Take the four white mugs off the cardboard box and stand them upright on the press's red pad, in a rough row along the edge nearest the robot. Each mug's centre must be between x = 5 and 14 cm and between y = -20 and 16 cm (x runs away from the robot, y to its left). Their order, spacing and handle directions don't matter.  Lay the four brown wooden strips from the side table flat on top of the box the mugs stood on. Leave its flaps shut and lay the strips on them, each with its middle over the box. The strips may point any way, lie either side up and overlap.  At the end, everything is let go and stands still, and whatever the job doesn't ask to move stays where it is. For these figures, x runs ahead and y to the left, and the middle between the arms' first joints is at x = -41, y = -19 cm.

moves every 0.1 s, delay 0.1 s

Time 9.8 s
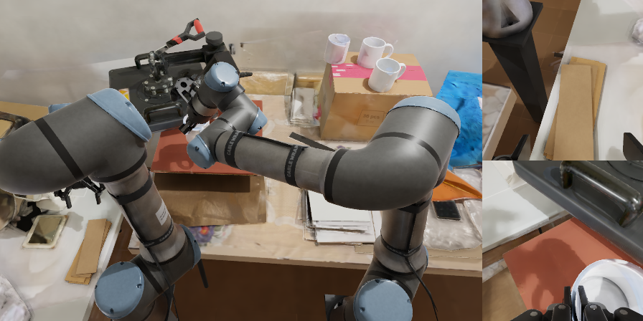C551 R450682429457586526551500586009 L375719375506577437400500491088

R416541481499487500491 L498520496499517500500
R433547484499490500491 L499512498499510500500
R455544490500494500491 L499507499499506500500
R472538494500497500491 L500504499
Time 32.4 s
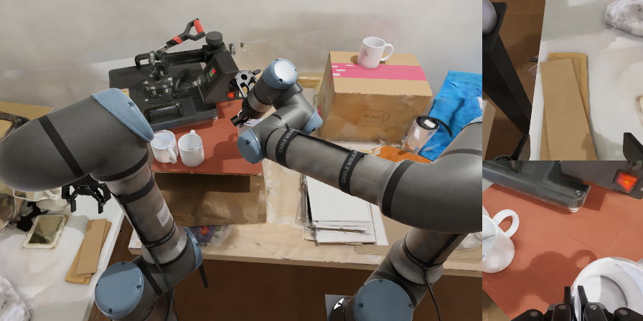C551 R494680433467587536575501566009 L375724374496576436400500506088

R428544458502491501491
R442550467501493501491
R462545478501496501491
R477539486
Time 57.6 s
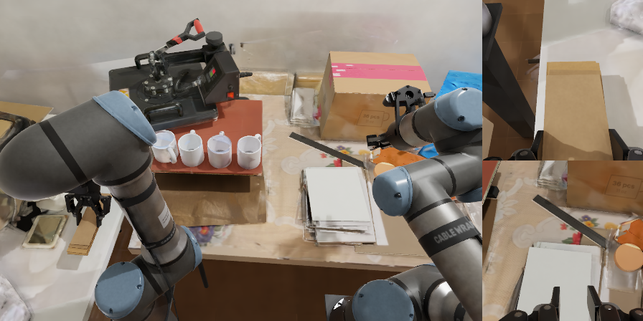C551 R593656391495587550599500510029 L377728367494577436400500509064

L500499502
hold
hold
hold
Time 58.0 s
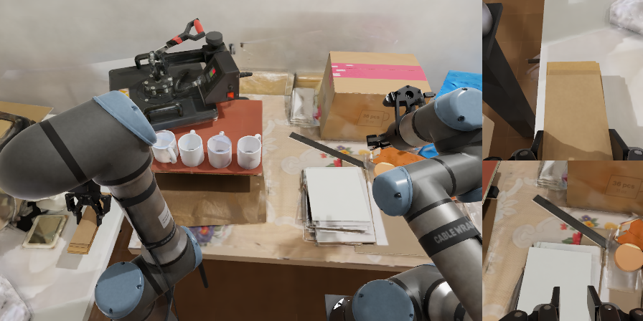C551 R593656391495587550599500510029 L377728368494577436400500509064

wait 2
L500492503500498500490
L500484507500495500490
L503462517500489500490
L506441526500484500490
L515423532499479500490
L523410534499475499490
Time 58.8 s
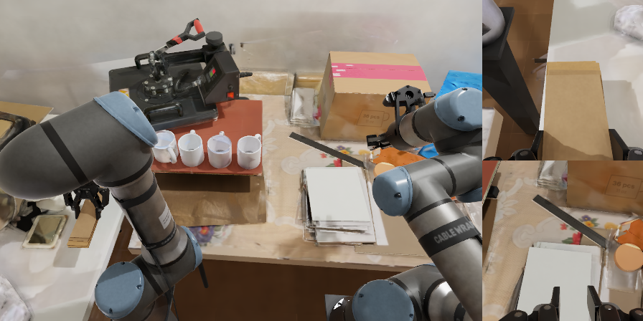C551 R593656391495587550599500510029 L378718372501577436400501500064

L534404532499473499490
L543401530499472499490
L554405530500471499490
L563409531500470500490
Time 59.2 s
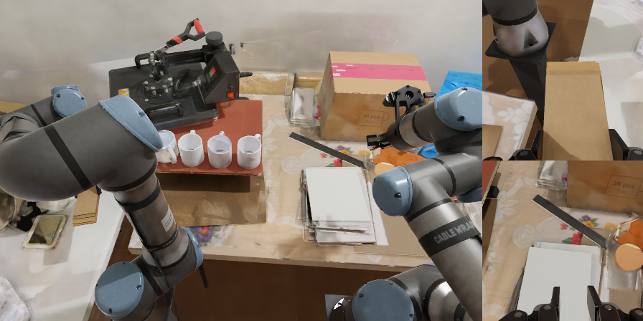C551 R593656391495587550599500510029 L386696380516576437403501477064

L572417535500469500490
L579425538499468500490
L585435541499468499490
L590444544499468499490
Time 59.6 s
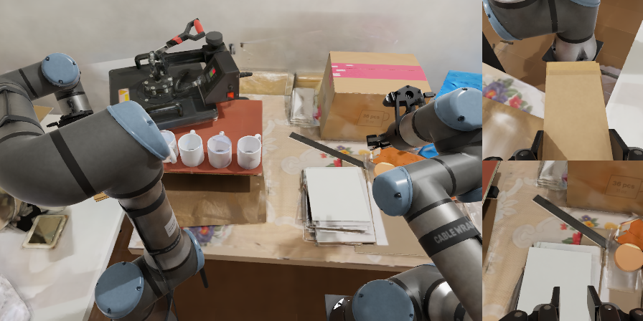C551 R593656391495587550599500510029 L404676388532576443412501453064

L594454546500468499490
L597462548500469499490
L599471550500469499490
L601477551500470499490
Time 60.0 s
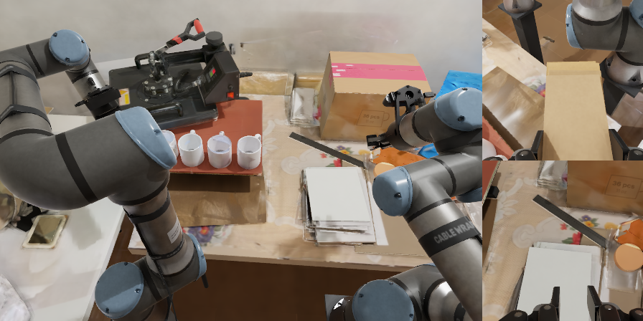C551 R593656391495587550599500510029 L427666399546576453427502431064

L602484551500470499490
L602488552500471499490
L602492552500471499490
L603495552500472498490
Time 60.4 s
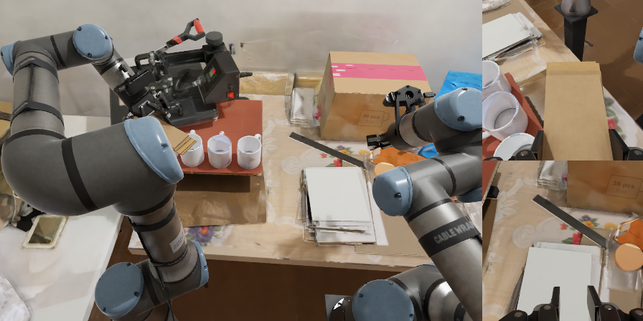C551 R593656391495587550599500510029 L452663411556575466447502415064

L603496552500472498490
L603497552500472498490
L603497552500472499490
L603497551501472499490
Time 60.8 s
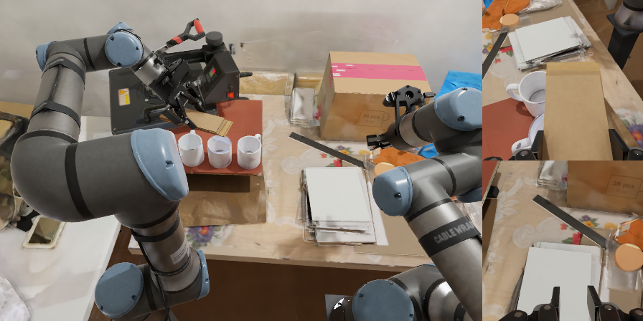C551 R593656391495587550599500510029 L476662424563575481468502405064

L603497551501472499490
L603497551501472498490
L603497551500472498490
L603497551500472498490
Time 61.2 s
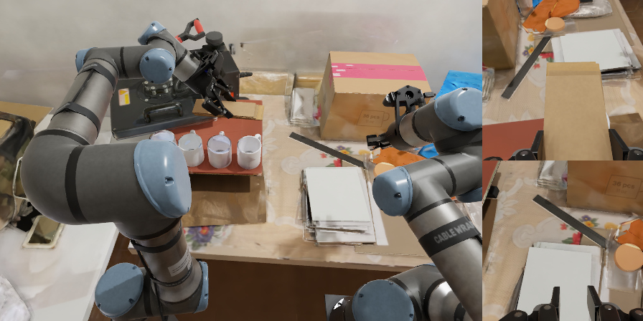C551 R593656391495587550599500510029 L498662435566575495489503401064

L603497551500472498490
L603498551501472498490
L602497552501472498490
L602497552501472498490
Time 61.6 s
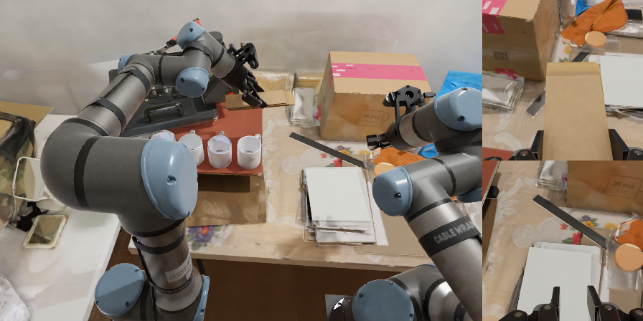C551 R593656391495587550599500510029 L526662448565575512515503401064

L602497552501472498490
L602497553501472499490
L602497553502472499490
L602497553502472499490
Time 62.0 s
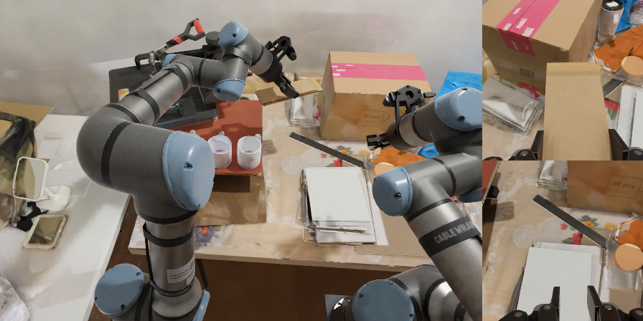C551 R593656391495587550599500510029 L551661461561574528537504407064

L602497552502472499490
L602498552502472499490
L598502552501474499490
L595506551501476499490
